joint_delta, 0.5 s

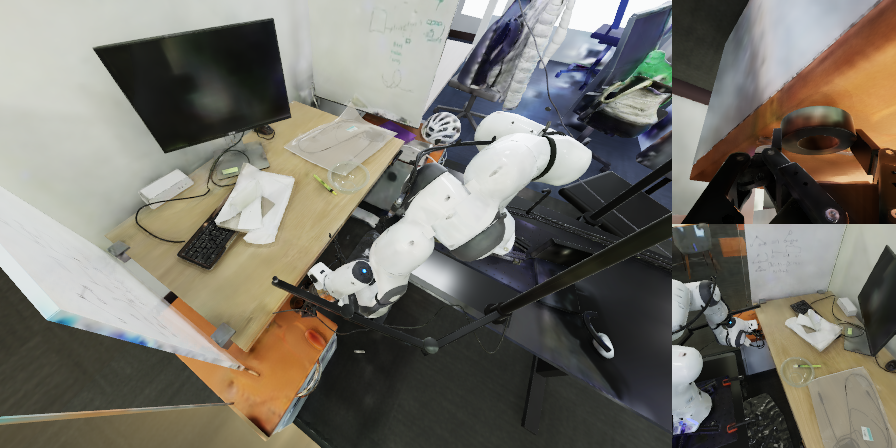R joints 76 76 -15 -103 21 211 18, 388 532 -120, 51 36 -78, -58 81 -1, 66. Camera 119 695 801, 31 -48 -82, -83 -55 0

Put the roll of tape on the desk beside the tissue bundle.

R513288518263524439493459
